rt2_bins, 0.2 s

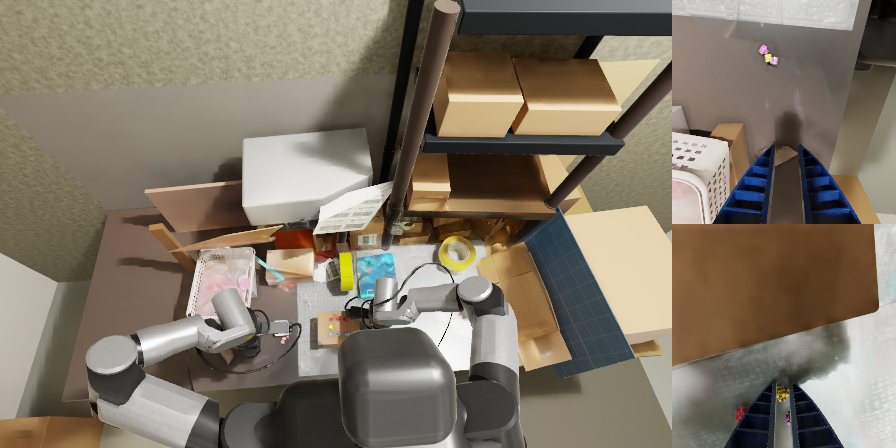R 303 -107 15, 0 1 -100, 96 -28 0, 10. L 256 284 170, 0 0 -100, -99 -11 0, 19. Camera 12 51 1300, 49 -3 -87, -7 -100 -1

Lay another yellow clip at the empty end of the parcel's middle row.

0 128 130 145 128 128 124 255 128 128 128 128 128 128 208
